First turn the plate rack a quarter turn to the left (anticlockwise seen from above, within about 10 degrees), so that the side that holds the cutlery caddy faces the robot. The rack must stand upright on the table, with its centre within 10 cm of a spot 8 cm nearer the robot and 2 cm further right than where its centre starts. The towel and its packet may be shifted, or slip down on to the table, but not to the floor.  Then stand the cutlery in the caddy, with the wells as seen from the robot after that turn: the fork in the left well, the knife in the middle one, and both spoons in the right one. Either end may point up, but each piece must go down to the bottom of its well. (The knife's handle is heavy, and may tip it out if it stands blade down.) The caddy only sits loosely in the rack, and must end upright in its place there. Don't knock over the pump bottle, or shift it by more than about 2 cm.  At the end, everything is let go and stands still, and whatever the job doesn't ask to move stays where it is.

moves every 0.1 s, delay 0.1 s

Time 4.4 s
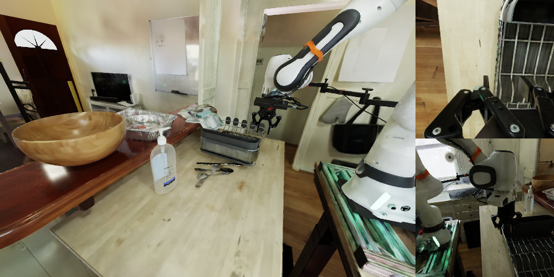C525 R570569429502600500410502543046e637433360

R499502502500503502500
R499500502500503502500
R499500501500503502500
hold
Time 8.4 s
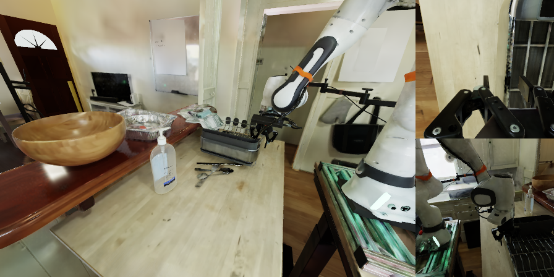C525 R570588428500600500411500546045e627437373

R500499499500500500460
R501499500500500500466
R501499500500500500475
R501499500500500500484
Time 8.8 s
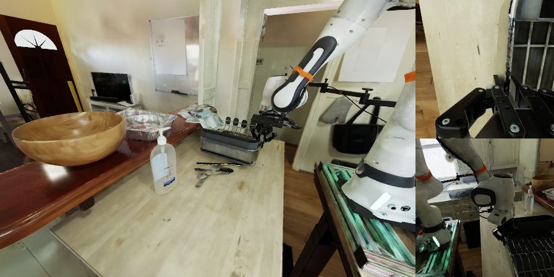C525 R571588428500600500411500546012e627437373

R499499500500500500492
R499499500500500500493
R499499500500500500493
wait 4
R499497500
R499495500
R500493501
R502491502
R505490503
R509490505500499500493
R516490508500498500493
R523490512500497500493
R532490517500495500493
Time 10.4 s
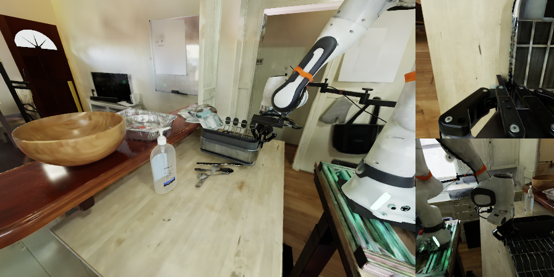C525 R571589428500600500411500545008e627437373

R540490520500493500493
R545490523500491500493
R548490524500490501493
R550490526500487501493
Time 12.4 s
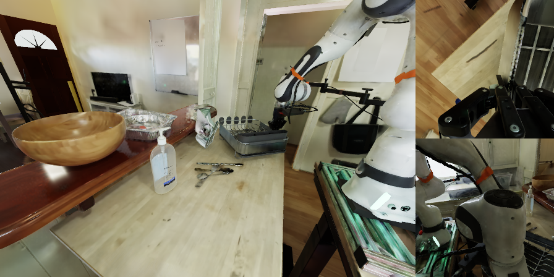C525 R608588473502600501409502459009e633443391

R485491543499467502492
R483491542498467502492
R481491541498467502492
R500500500500500500492
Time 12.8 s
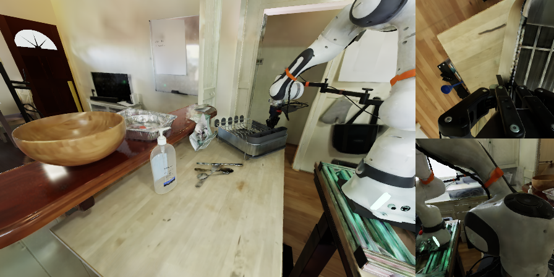C525 R606588484502600502422503438009e632448397

R500500500500500500492
R501500495
R501500495
R501500495
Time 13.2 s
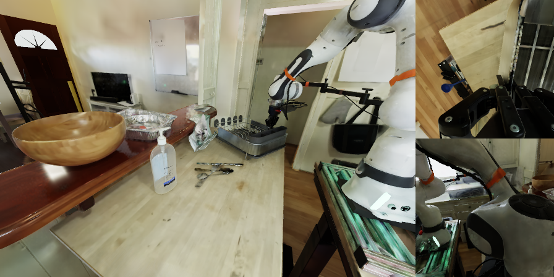C525 R605588485502600502422503437008e632448398

R500496497500498500492
R499491498499496500492
R496492502499491501492
R494492505499487501493
R490492510499481501492
R487492515498477501492
R483492522498474501492
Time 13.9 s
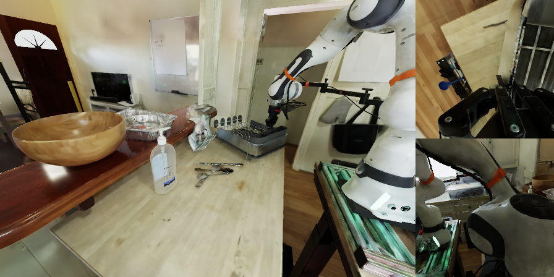C525 R605588486502600502427503432009e632449399

R482492526498474501492
R484492524498478501491
R485493521498480501491
R487494519498482501491
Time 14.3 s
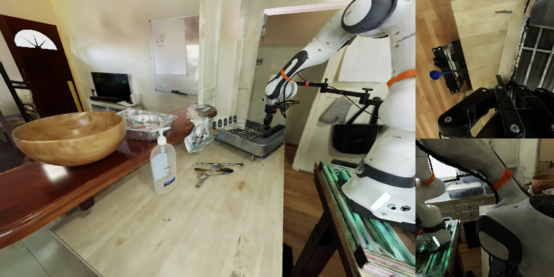C525 R601588492502600503441503419010e631452402

R487494516498483501491
R488495514497484501491
R491495510497487501490
R491496509497487501490
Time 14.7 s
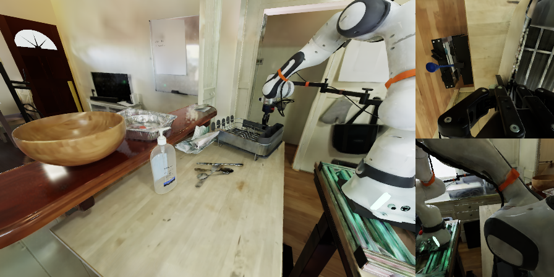C525 R599588496501600502450503414010e630454405

R491497508497487502490
R490498508497487502490
R491499507497488502490
R492499506498490502490
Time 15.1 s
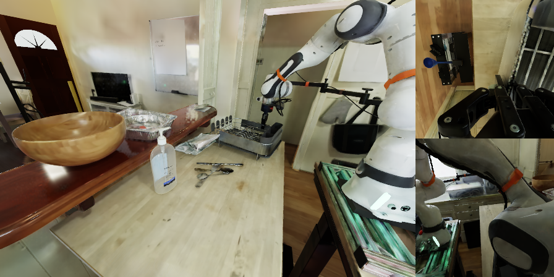C525 R597588498501600502457502410010e630455406

R493499504498492502490
R494499503498494502490
R495499502498494502490
R495499502498494502490
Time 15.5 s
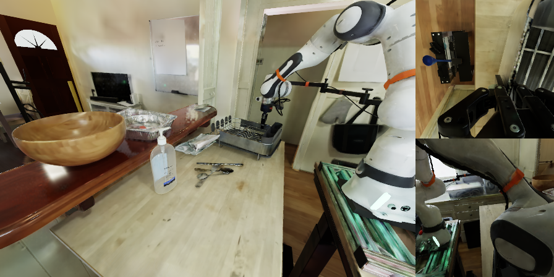C525 R597588498501600502458502409011e630456407

R495499502498494502490
R495499502498495501490
R497499501498497501490
R498499500
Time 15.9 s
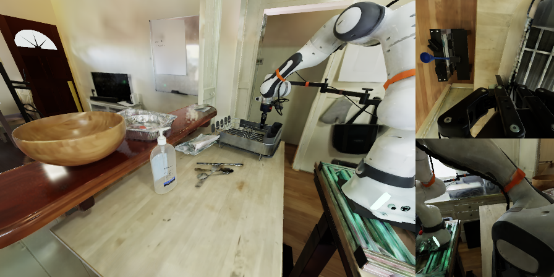C525 R596588499500600501462501408011e631457407

R499499499
R499499498
R499499498
R500499498
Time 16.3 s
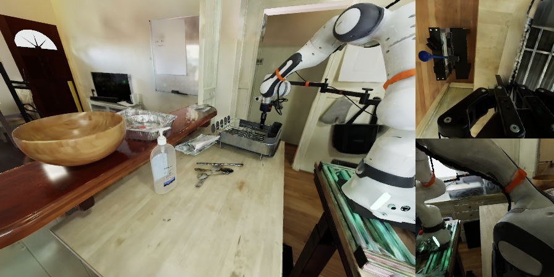C525 R596588499500600501463500407011e631457408

R500499498
R500499498
R500499498
R500499498
R500499498
R500499498499500500528
R499499498499500500528
R500499498499501500527
R499499502502502501519
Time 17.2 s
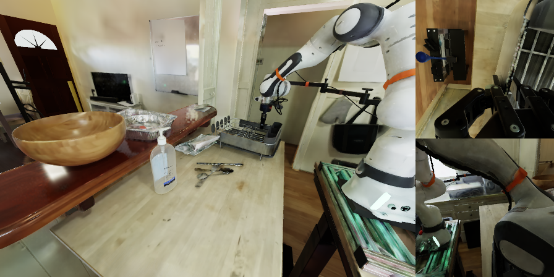C525 R595588498500600498464499407023e631457408

R501499503502502501511
R502500503
R502500503
R502500504
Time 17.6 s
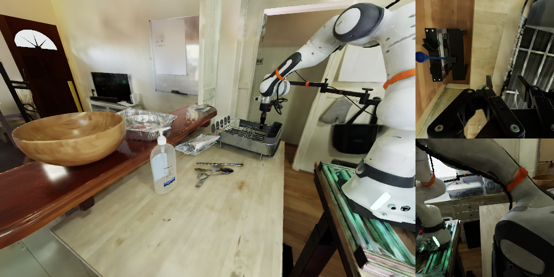C525 R595588498500600498464498407038e631457408

R502500503
R502500501
hold
R501501498
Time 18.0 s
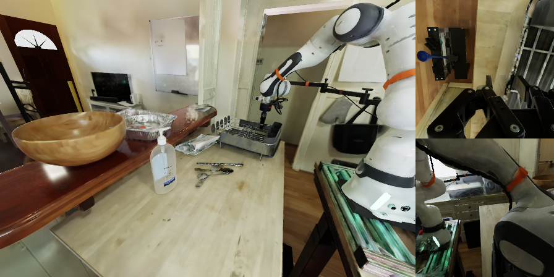C525 R595588499499600500463499407038e631457408

R500501497
R500487498
R500473498
R499449496
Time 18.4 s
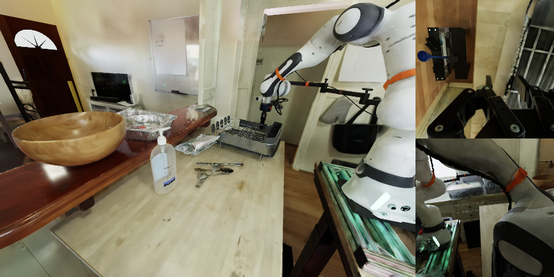C525 R595587499499600500463500407038e631456407

R499432491
R495425475
R491425461498501499500
R485435444498502499500
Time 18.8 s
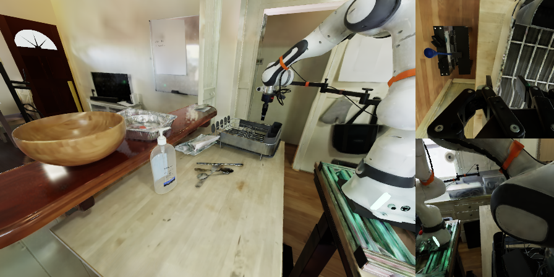C525 R595570499499600502462501407038e633449400

R483445432498502498500
R483450428498502498500
R484451426499503498500
R485453424499503499500
